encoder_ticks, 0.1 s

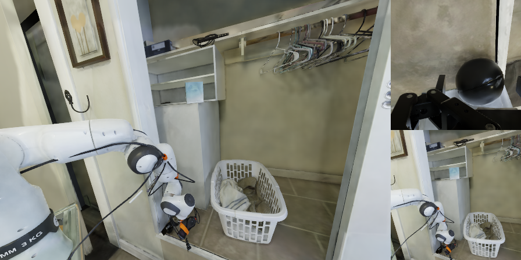R joints -10 90 13 -85 41 154 -145, 445 114 25, -18 52 -83, -98 -15 11, 88. Camera 158 -516 824, 68 70 -23, 70 -71 -9
1933,3073,2194,1079,2515,3805,396,88

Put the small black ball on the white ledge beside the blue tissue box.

1946,3081,2190,1091,2511,3806,405,48
